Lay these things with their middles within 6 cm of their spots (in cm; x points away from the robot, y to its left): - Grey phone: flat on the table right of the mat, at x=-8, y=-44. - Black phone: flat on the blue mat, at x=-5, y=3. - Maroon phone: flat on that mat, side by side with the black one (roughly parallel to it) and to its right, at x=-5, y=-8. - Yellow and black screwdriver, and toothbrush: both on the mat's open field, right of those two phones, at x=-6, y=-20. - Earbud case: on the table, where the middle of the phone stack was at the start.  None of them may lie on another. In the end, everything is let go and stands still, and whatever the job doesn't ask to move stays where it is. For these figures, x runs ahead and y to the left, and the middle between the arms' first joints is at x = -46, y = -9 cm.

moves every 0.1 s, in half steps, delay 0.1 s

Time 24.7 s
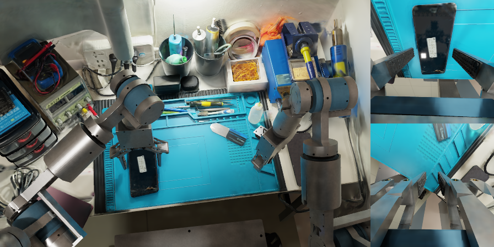C565 R552734333500600500575500566028e572689275 L471743334501599486599501511089e423674290

L498470502
L500482500
L500494500
Le493494505
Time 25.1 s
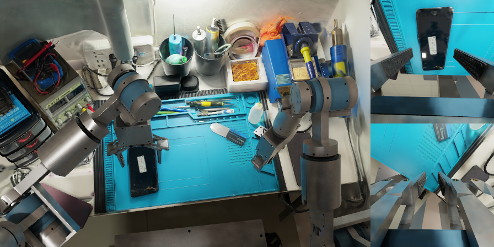C565 R552734333500600500575500566028e572689275 L470739334501599486599501511091e421672292

Le493494505
hold
hold
hold
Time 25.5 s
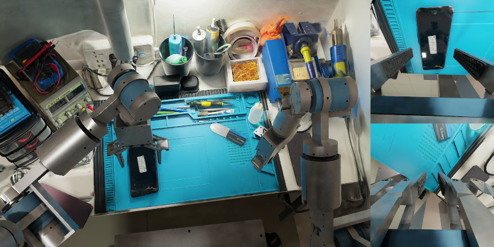C565 R552734333500600500575500566028e572689275 L470738334501599486599501511091e420672292

L500498502500496498500e498504496
L497492506505490494500e502520482
L485486510509478491500e506538462
L463484510511464489500e510554443
L433488505509450491500e514560429
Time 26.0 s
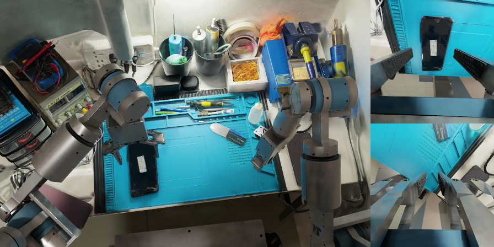C565 R552734333500600500575500566028e572689275 L465734337509599495595493531091e422680282

L395498486505438494500e517562415
L363508461502428498500e519560405
L343522428498422502500e519554401
L346528398491424505500e521544406
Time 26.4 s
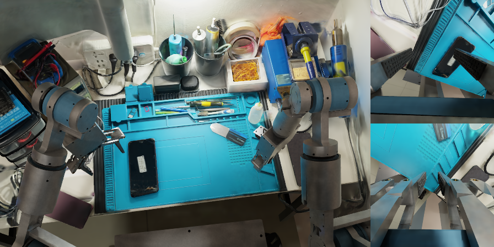C565 R552734333500600500575500566028e572689275 L439736330511599502571491570091e425690267

L364526384487432509500e519530420
L397520394487446507500e515520437
L441512429492468503500e508512461
L477504473498488502500e504504484
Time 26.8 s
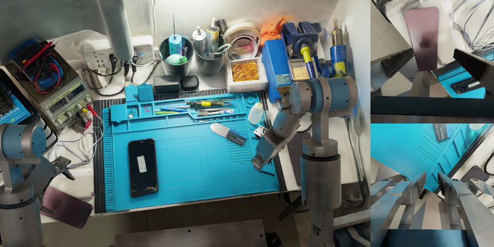C565 R552734333500600500575500566028e572689275 L417740308506600497538500593091e428696254

L495500493
hold
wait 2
L498514498
L498524496
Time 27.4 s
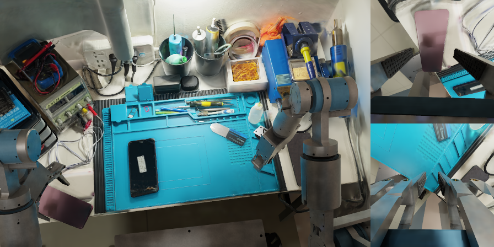C565 R552734333500600500575500566028e572689275 L417741308506600497537500593091e428696252

L497526494
L497524494500498500500e472510479
L498522496e466510478
L498512496
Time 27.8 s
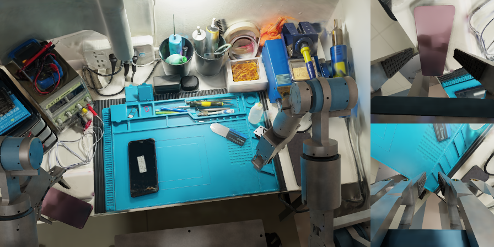C565 R552734333500600500575500566028e572689275 L416746307506600497536500593091e426698248

L498510498
L498514500
L500508500500498500468e483502494
L500502500500498500468e482502498
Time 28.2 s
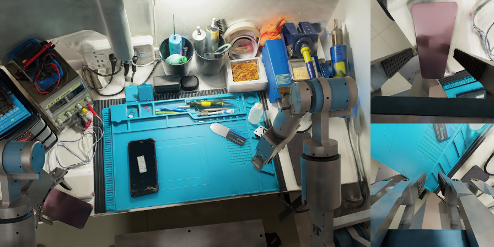C565 R552734333500600500575500566028e572689275 L416748307506600497535500594082e424698246

L498502500500502502478
L500500498500500500488
L500500498500500500488
L500500500498500500488
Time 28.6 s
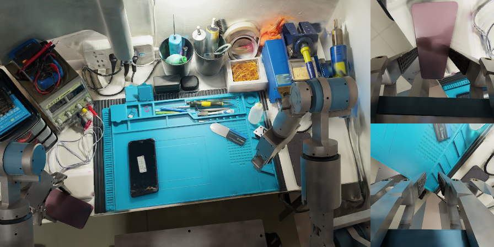C565 R552734333500600500575500566028e572689275 L416748307506600497536500593072e422698246

L504498500
L506498497
L504486496
L502476500
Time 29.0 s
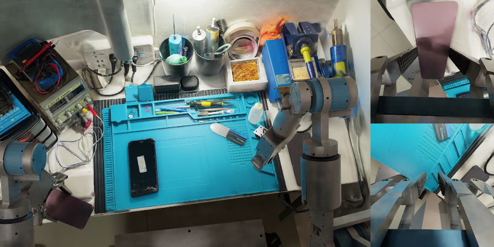C565 R552734333500600500575500566028e572689275 L417747306506600496536501593072e422698246

L500472502e480498514
L500472502e478498514
L498476500
L500488500
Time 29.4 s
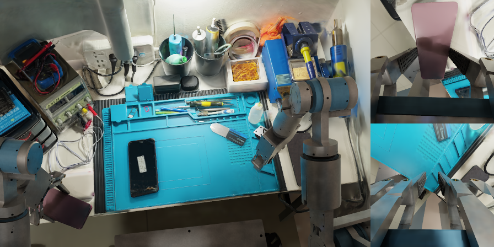C565 R552734333500600500575500566028e572689275 L417742306506600496536501593072e420698249

hold
hold
hold
L509500507500504500490e502500504
L537502528502514496490e506496517
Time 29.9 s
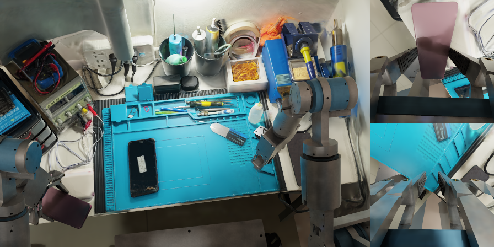C565 R552734333500600500575500566028e572689275 L417741307506600496537501593072e420697251

L572502554503526492490e512490534
L605500572505538492490e518482552
L632498581505546491490e521476563
L652496579505552491490e526466575
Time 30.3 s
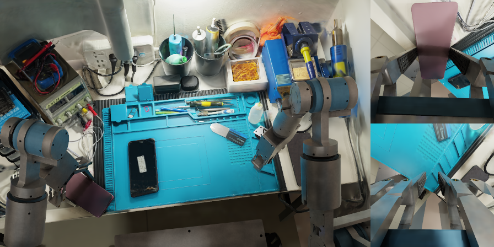C565 R552734333500600500575500566028e572689275 L439742321511599496560496580072e424694260

L661490570505556492490e529460580
L663490556504558496490e533450582
L652492541504556500490e536444578
L634496527502552502490e536440574
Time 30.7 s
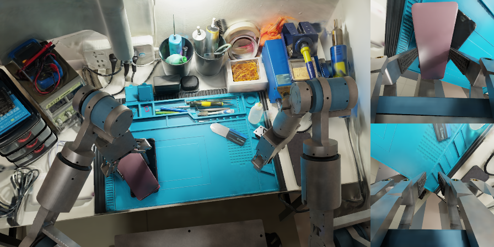C565 R552734333500600500575500566028e572689275 L474741333512599493588492547072e430684276

L610498520501546506490e533438566
L583504513503538508490e532440558
L559504511503530510490e527446545
L539506510503522510490e524452537
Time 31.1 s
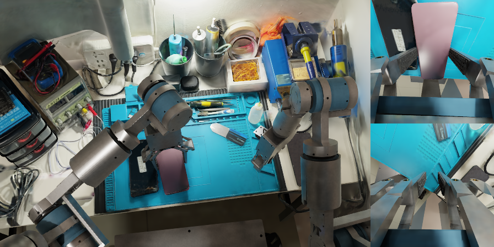C565 R552734333500600500575500566028e572689275 L493742336504600492598498519072e437673289

L525504511503516506490e517464524
L511502505502510504490e511478513
Le505490507
hold
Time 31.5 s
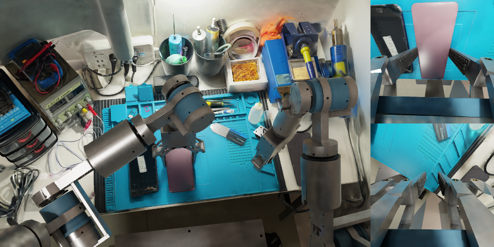C565 R552734333500600500575500566028e572689275 L496743337500600493599501511072e439667293

hold
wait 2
L500510500
L498518502
L498514500
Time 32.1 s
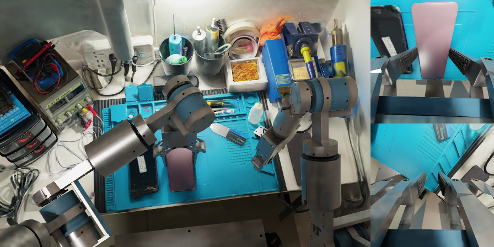C565 R552734333500600500575500566028e572689275 L496744338500600493599500511072e439667293

L500512500
L500514500e493492507
L500508500498500500514e493492509
L498500500498500500512
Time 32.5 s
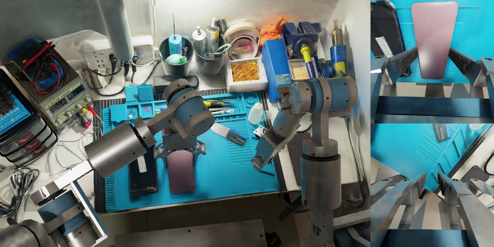C565 R552734333500600500575500566028e572689275 L496747337500600493599501511074e439667293

L500500500500500500509
hold
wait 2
L500488500
L500476500
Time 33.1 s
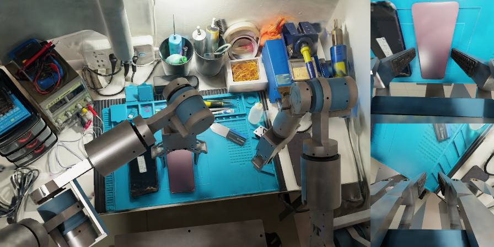C565 R552734333500600500575500566028e572689275 L496745337500600493599501511082e438666294

L500484500
L500484500500500500460
L500476500500500500460
L500472500500500500472
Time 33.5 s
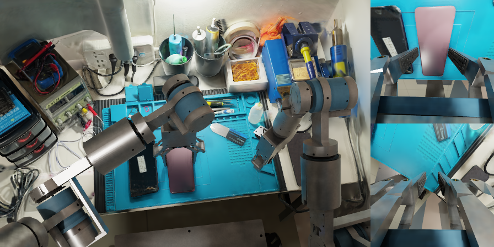C565 R552734333500600500575500566028e572689275 L496741337500600493599501510046e438665295

L500480500500500500491
L500494500e493490509
Le493492507
hold
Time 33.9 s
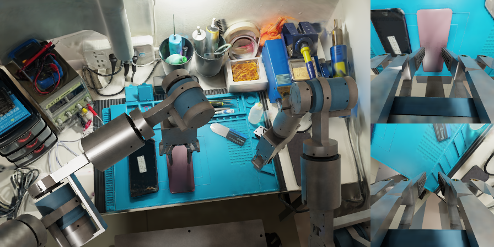C565 R552734333500600500575500566028e572689275 L496739337500600492599500511041e438664296

hold
hold
L500504516506500501500e500500500
L504510555518502498500e494504499
L509512604535508496500e486508498
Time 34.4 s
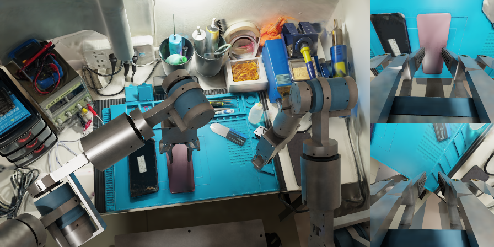C565 R552734333500600500575500566028e572689275 L497739343501600499599499510041e437664296

L510506642549512495500e482512496
L515492659557518494500e479516494
L521472659559524496500e477516493
L524456644556526500500e479514494
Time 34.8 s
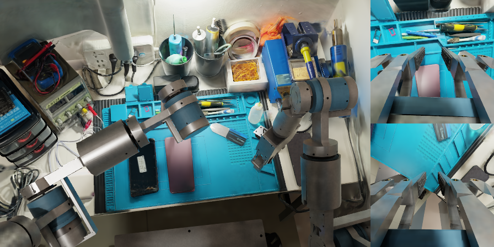C565 R552734333500600500575500566028e572689275 L501736380508590543600495491041e432667295

L528448614550526502500e481514494
L527454580540524502500e483512494
L519470544524516503500e488506497
L506490515508504501500e496502500
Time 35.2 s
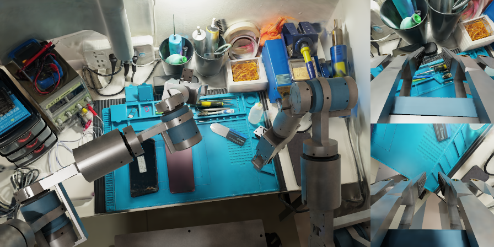C565 R552734333500600500575500566028e572689275 L505728395514577562597500477041e430669294

hold
hold
hold
hold
L503508506500502500467
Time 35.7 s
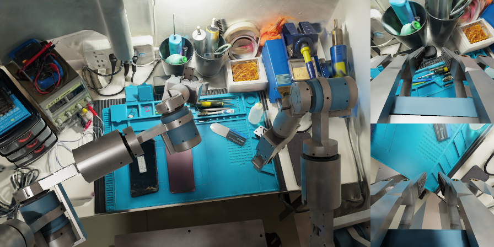C565 R552734333500600500575500566028e572689275 L506727395514577563597501477041e430669294

L506516515500502500467
L505512511500500500479e526512485
L503514510e526516481
L500520514
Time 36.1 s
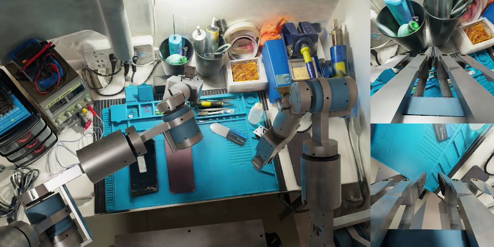C565 R552734333500600500575500566028e572689275 L507732398515577562597501476004e433670293

L500522516
L498522516
L500520516
L500518516e517498496
